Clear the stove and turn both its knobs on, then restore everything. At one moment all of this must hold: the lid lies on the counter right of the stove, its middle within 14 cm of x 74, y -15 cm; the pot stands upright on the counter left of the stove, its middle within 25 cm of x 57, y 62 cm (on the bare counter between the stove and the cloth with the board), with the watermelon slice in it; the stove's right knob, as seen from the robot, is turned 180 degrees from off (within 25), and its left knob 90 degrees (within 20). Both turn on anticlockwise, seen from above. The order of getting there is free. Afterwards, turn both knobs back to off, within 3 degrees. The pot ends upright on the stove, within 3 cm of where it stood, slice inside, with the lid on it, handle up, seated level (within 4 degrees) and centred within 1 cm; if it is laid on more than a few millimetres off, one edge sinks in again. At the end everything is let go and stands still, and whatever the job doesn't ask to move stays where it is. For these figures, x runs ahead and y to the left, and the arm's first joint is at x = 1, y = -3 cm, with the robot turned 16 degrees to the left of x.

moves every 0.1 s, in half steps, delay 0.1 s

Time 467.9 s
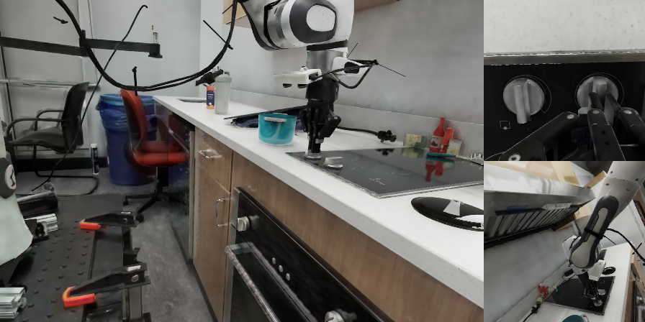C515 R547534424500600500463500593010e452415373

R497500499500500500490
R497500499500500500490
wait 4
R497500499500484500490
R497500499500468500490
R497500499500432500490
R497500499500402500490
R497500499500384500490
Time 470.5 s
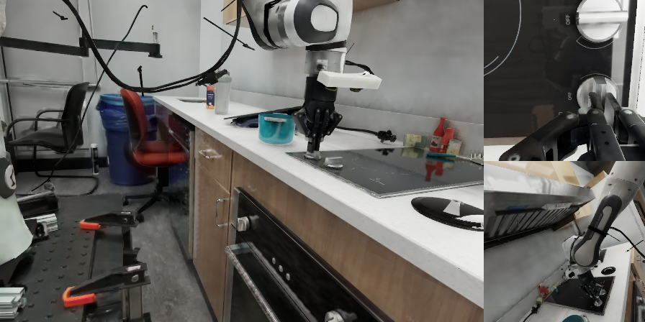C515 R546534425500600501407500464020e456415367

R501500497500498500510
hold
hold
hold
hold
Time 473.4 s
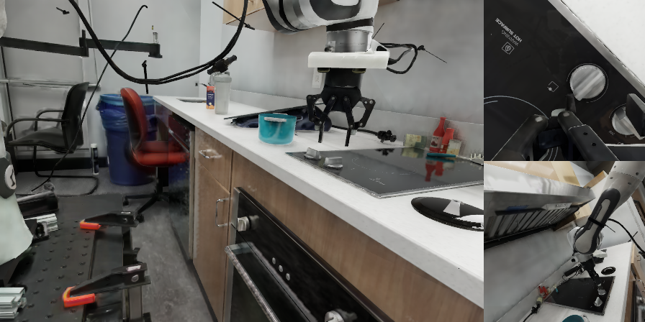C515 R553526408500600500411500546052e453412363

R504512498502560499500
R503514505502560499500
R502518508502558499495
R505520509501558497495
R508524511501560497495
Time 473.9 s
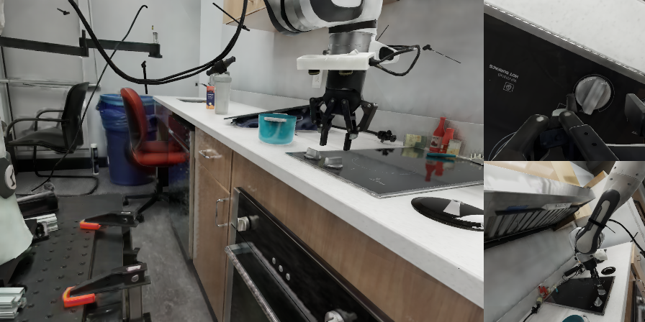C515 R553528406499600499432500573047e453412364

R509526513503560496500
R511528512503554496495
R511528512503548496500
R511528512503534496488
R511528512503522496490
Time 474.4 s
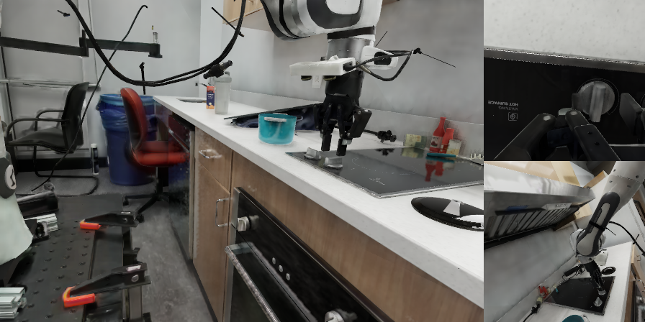C515 R553531406499600499455500589039e453413365

R511524512501514497493
R511520512501510497500
R513514511501508497500
R514510513503508496500
R514508513503508496500
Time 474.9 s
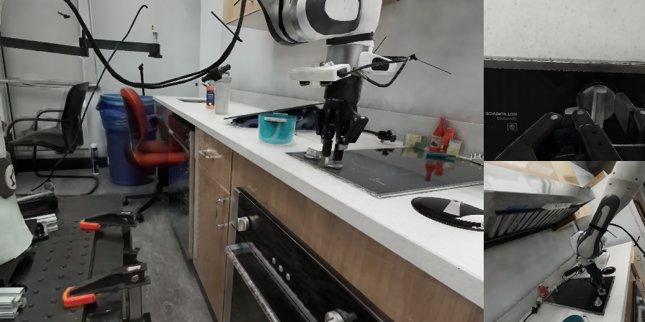C515 R552533405499600499458500591032e454414366

R514508513503508496500
R510508511501506497500
R509508509
R507504505
R506500503
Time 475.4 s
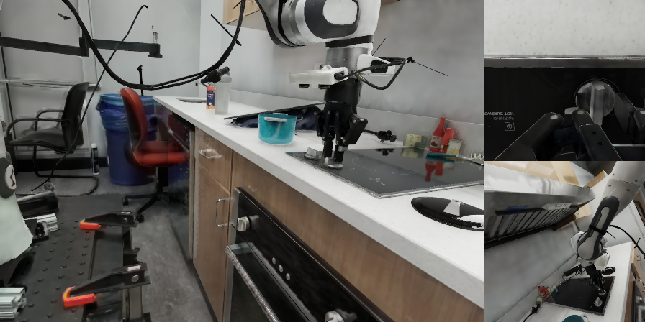C515 R553534407500600500461500592032e454414367

R507498501
R504496500
hold
hold
hold
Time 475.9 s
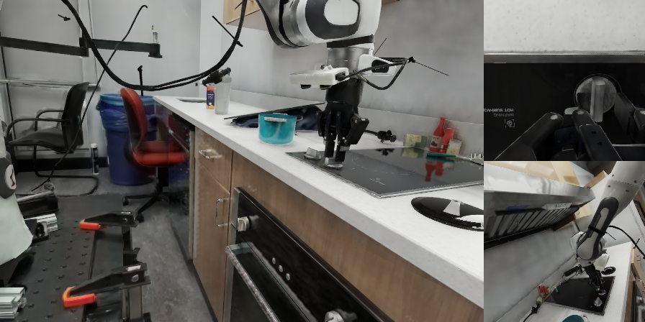C515 R554534407501600500461500592032e454414367

hold
R497500499500500500468
R497500499500500500468
R497500499500500500471
R497500499500500500481
R498500501500500500490
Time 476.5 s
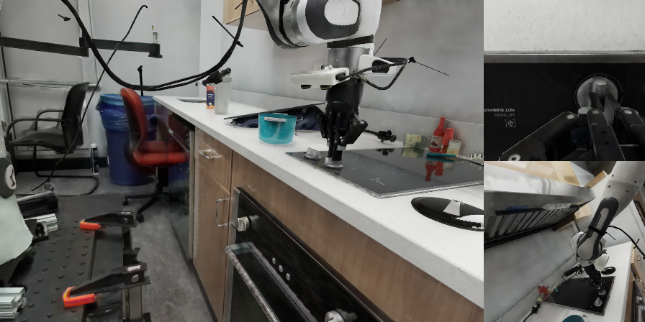C515 R554534407501600500461500592010e454415367

R496500502500498500490
R496500502500498500490
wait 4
R496500502500482500490
R496500502500466500490
R496500502500428500490
R498500501500398500490
R498500501500376500490
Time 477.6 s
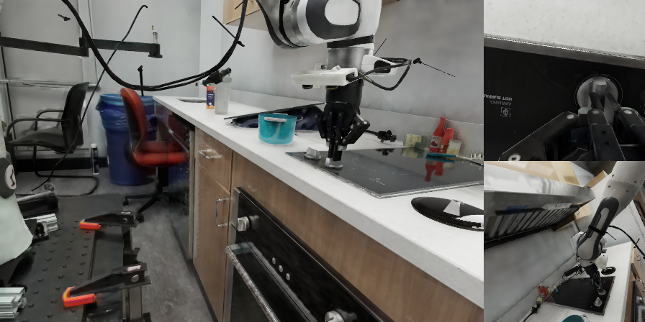C515 R554534407501600500437501578010e455415366

R498500501501366502490
R498500501501362502490
R497500499500360500490
R497500499500358500490
R497500499500358500490
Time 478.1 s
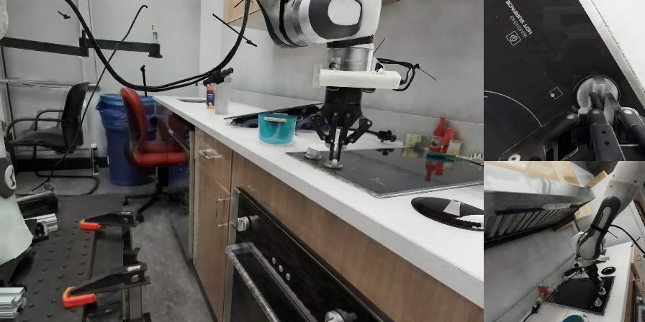C515 R554534408500600500400501493010e456415362

R497500499500358500490
R498500501500358500490
R498500501500358500490
R500500500500358500490
R500500500498358501490
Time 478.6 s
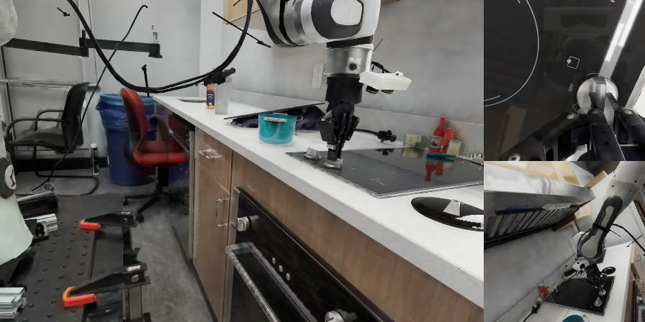C515 R553534407500600500444501417010e458415358

R500500500498358501490
R500500500500358500490
R500500500501358502490
R500500500501388502490
R500500500501416502490e533524426
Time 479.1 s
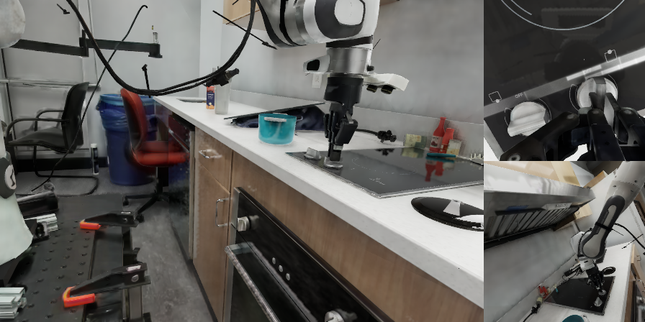C515 R553534407500600500519500402010e460415354

R500500500501452502490
R500500500502474504490
R500500500502488504490
R500500500499492503490
hold
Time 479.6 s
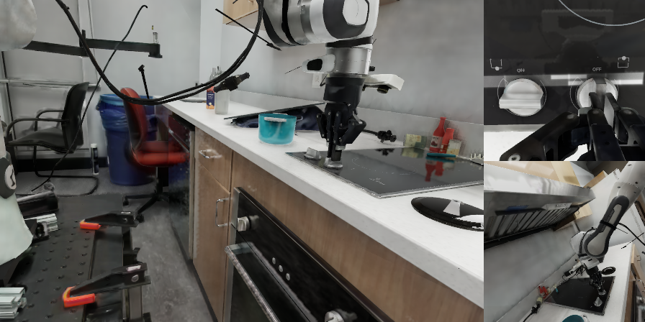C515 R553534407501600500538500407010e462417347

hold
hold
hold
hold
hold
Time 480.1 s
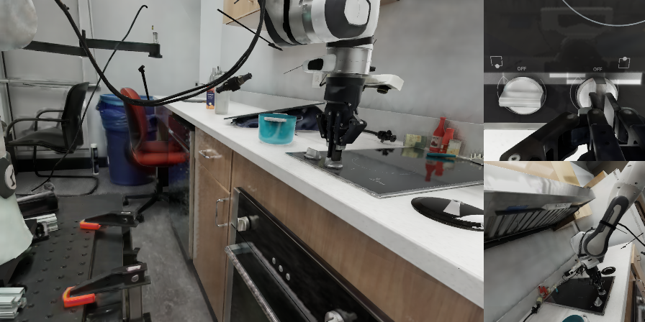C515 R553534407500600500540500408010e463418346

hold
hold
hold
R500500500500518500490
R500500500500534500490
R500500500500568500490
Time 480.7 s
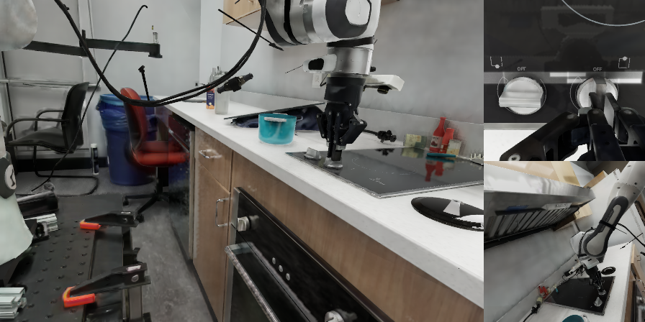C515 R553534407500600500536500407010e463418346

R500500500500598500490e497496511
R500500500500618500490e491494518
R500500500500626500490
R500500500500630500490
R500500500499632498490
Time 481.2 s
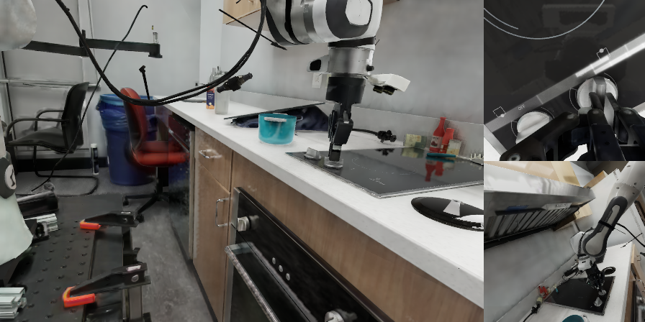C515 R553534407498600501471500404010e463418348

R500500500498632496490
R500500500498634496490
R500500500498634496490
R500500500498634496490
R500500500497632495490
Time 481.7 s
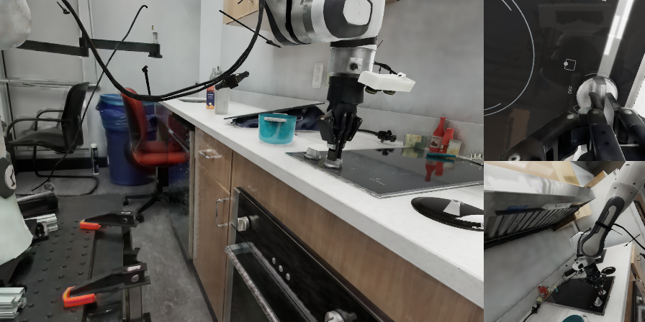C515 R554534407498600501410498456010e462417352

R500500500499632494490
R500500500499634494490
R498500501499634494490
R498500501499634494490
R497500499499634494490
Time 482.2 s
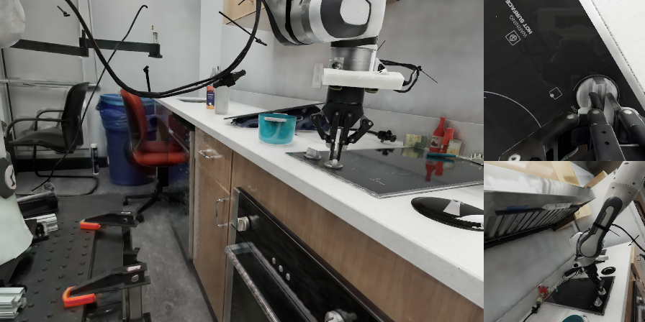C515 R554534407498600500406498535010e460416356

R497500499499634494490
R498500501499634494490
R498500501499608494490
R498500501499582494490
R498500501502552495490
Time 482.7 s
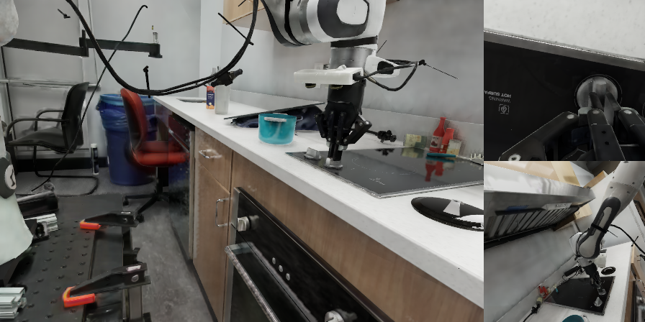C515 R554534407498600499452500587010e459416359

R498500501502532495490
R498500501502518495490
R498500501502514495490
R498500501502512495490
R498500501502510495490
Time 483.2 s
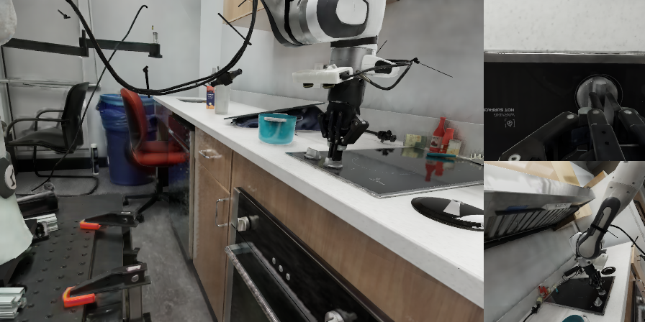C515 R554534407498600499461500592010e458416360

R498500501502506495490
R498500501502506495490
R498500501503506496490
hold
hold
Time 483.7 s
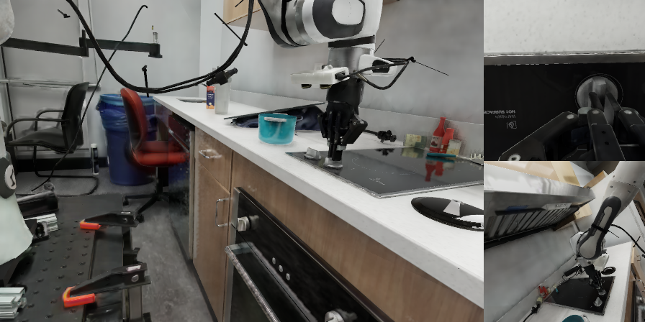C515 R554534407500600500463501593010e457415361

hold
hold
R497498499
R497498499500500500520
R497498499500500500520
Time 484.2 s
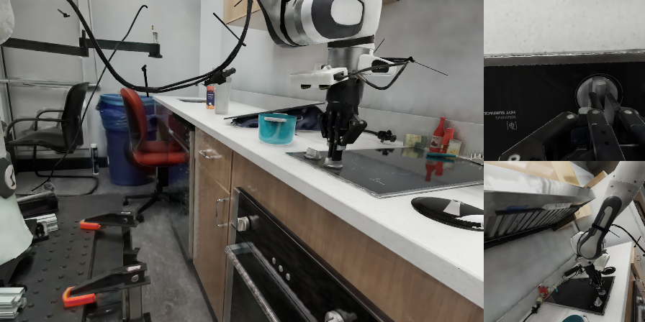C515 R554534407501600500464500593011e457415361

R497498499500500500519
R503494494498496501510
R506492490
R508490489
R508492489
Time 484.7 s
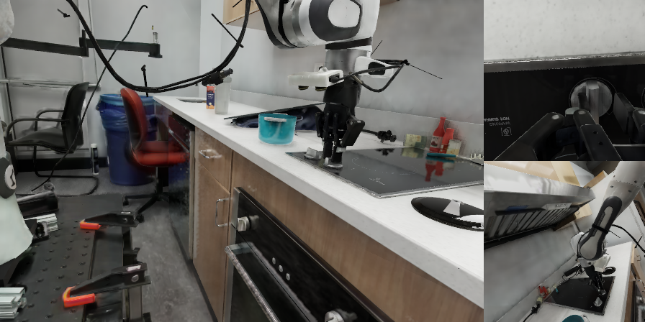C515 R553534408500600501466499594030e457415361

R508492489
R506494490
R505498493
R502500495
hold
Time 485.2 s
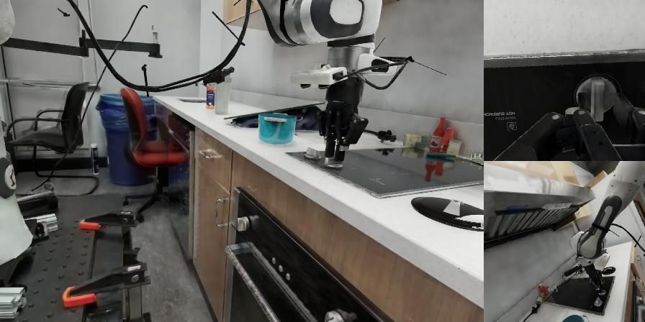C515 R554533407501600501464500593030e457414361

R498490501498498501510
R499480503498500501510
R500472504500500500518
R498464505500500500511
R495460507500488500510
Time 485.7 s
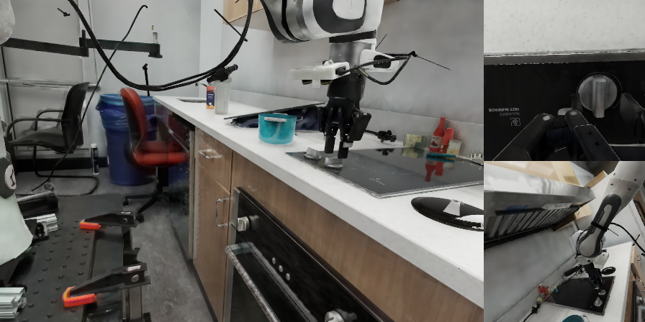C515 R555530407500600500464501593051e456414360

R494456510500476500500
R489468517500464500500
R487478523500456500500
R484492529500450500500
R483500532500448500500
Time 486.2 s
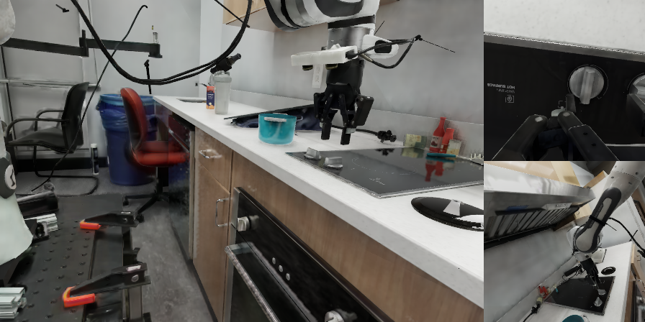C515 R553524410501600499444501583052e454412360

R482504534501448502500
R482506534501448502500
R484508533501448502500
R485510535502448499500
R486512537502448499500
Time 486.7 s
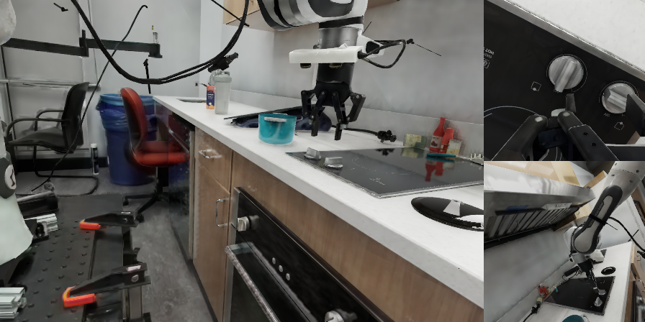C515 R550524416500600499419501559052e454412361

R486514537503448501500
R486518537503446501500
R488522533501446502500
R492524527501448502500
R496526522503448501500
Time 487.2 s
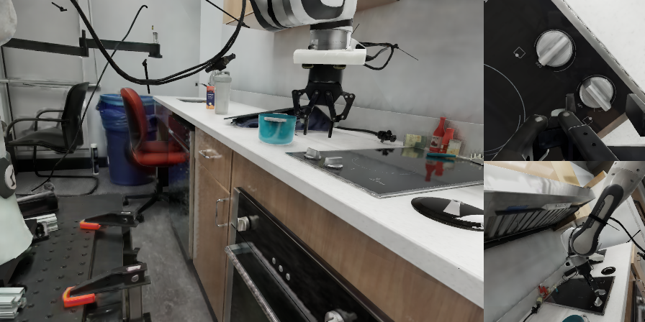C515 R547524422500600499404501528052e454412361

R498526517503448501500
R503526514503448501500
R504528512502448499495
R505528513504446498495
R505530513504446500494
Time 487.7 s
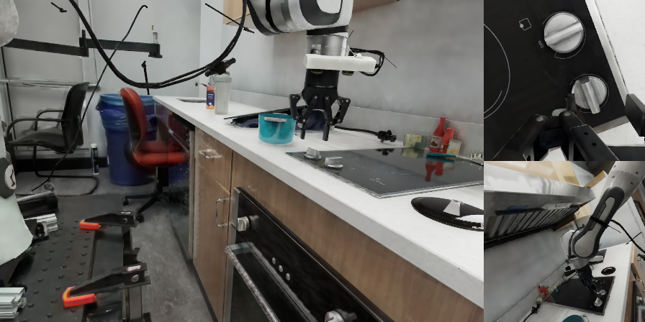C515 R545527423500600498400499494047e456414361

R506530515506446499500
R507530514506452499495
R507530514505458497500
R508532516505474497487
R509534518507486496491
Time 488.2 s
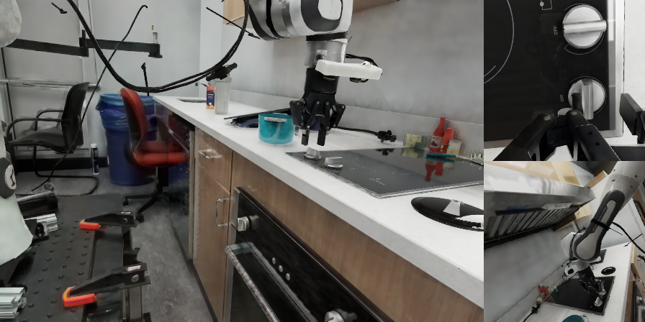C515 R545530422499600497406498466039e457415360

R508530519507494496493
R507524517507496496500
R507518517507498496500
R508514516507500496500
R508514516507500496500
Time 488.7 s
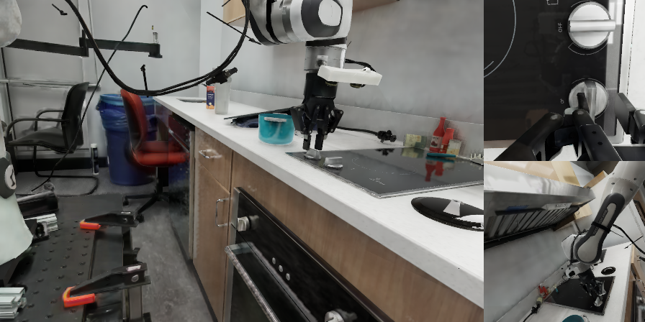C515 R545532423499600497407498463032e459416360

R508514516507500496500
R505514513505500497500
R500510509
R497506504
hold
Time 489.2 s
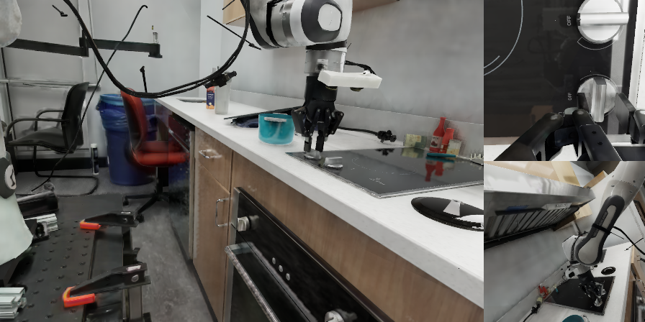C515 R546534425500600500407500463032e460417360

R496498497
R498498496
R498496496
R498496496
R498496496
R498496496
R498496496
R498496496
R499496498
R497496499500500500468
R497498499500500500468
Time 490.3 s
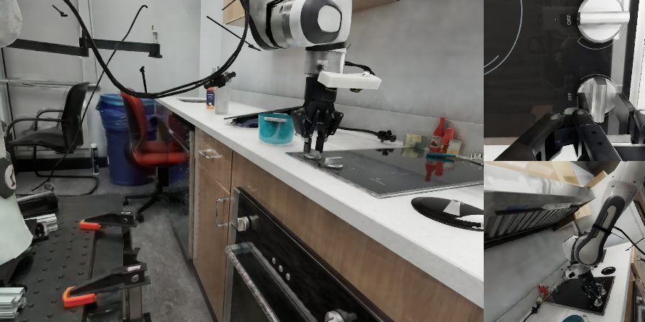C515 R546534425500600500407500463029e460417360

R497498499500500500472
R499500498500500500481
R497500499500500500490
R497500499500500500490
R497500499500500500490
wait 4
R497500499499516503490
R497500499499532503490
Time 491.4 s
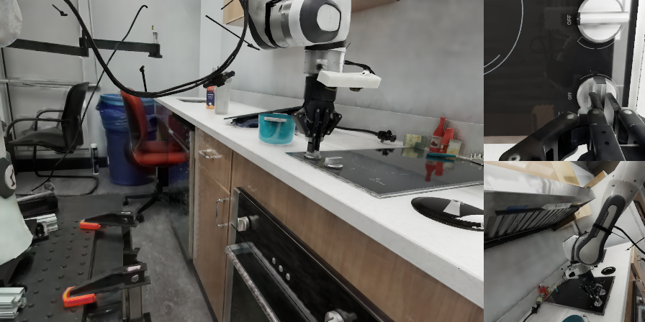C515 R546534425501600501407501464010e459416360

R497500499499570503490
R497500499499600503490
R497500499499620503490
R497500499499630503490
R497500499499634503490
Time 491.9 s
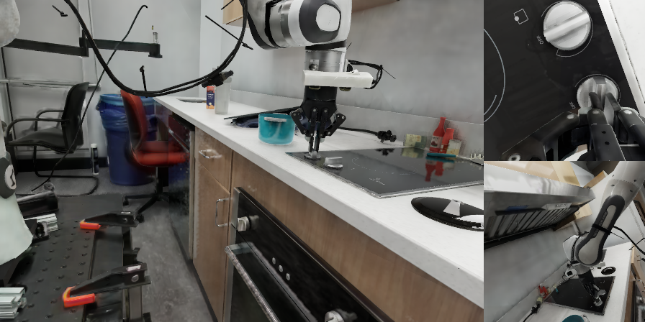C515 R547534425501600501404501528010e458416362

R497500499499634503490
R497500499499636503490
R496500500499636503490
R496500500498608501490
R496500500498580501490
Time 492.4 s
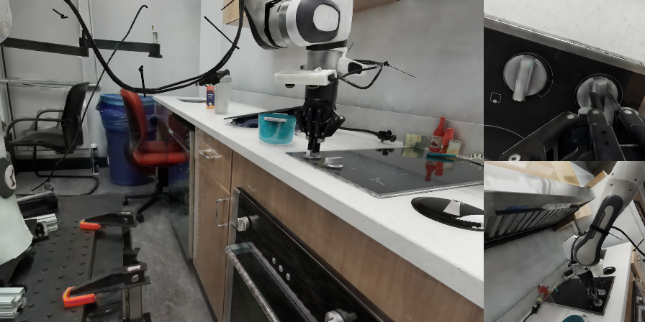C515 R547534424501600501451500587010e456415365

R496500500498548501490
R496500500498528501490
R496500500498516501490
R496500500499510503490
R496500500499508503490
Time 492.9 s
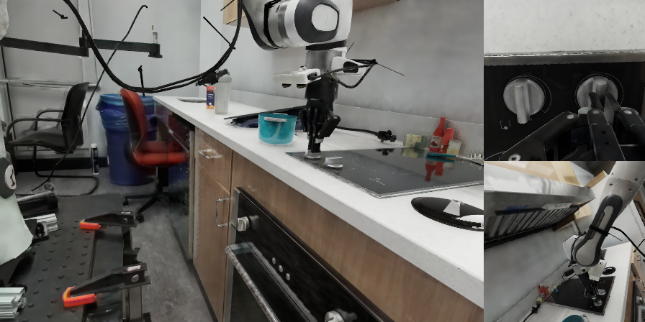C515 R547534424501600500464500593010e456415366

R496500500499508503490
R496500500498506501490
R496500500498506501490
R496502500
R496502500
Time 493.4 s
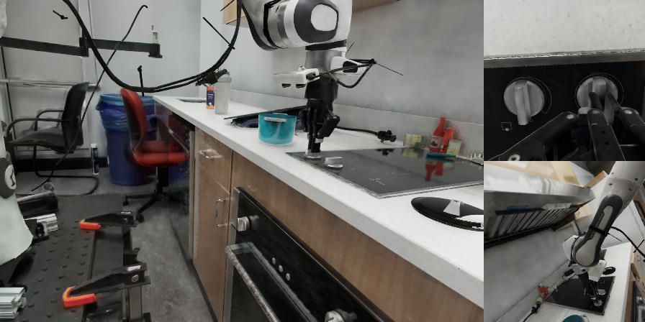C515 R547534424501600500466500594011e455415367

R496502500
R496502500
R496502500
R497500499
R497496499
R497496499499500503514
R497498499499500503514
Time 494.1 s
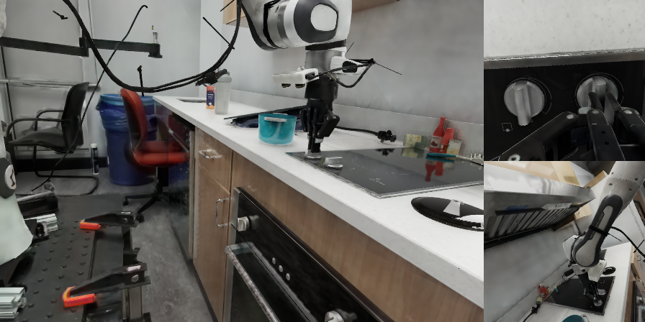C515 R547534424501600500467500594011e455415367

R497498499499500503514
R505496502500496500506
R511496503501492497500
R512496505501492497500
R511498503501492497500
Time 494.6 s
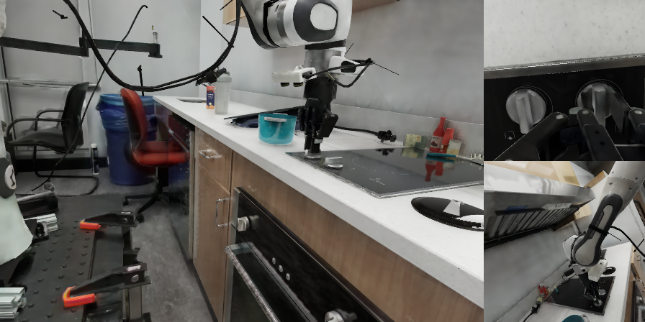C515 R546533423499600499470501595025e455415367

R509498504501492497500
R509500504
R509500504
R509500504
R507482505502500499513
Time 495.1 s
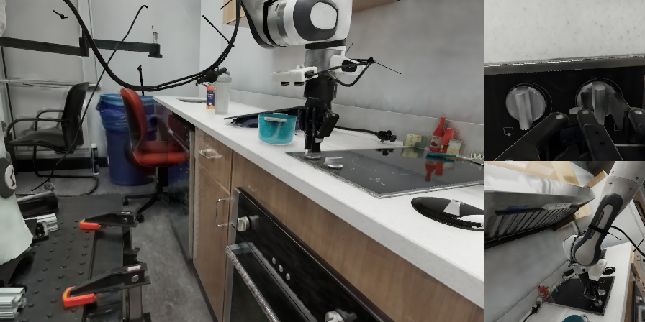C515 R546533424500600499466500594025e455414366

R505464504502500499513
R502428504500500500510
R496398502
R483376516499498503500
R472368533499496503500
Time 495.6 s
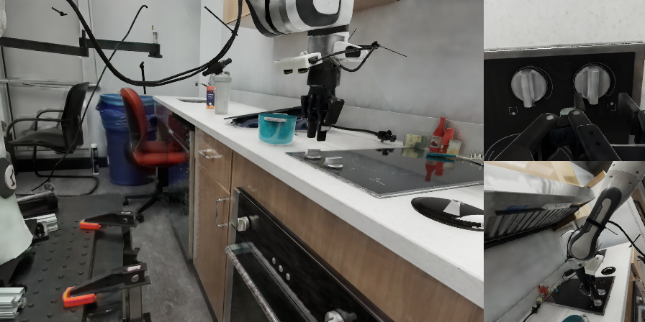C515 R548521425502600500466501594038e452412366

R459400556500488504500
R450438572500482504500
R447472580501478506500
R449496583499478507500
R453504582499478507500
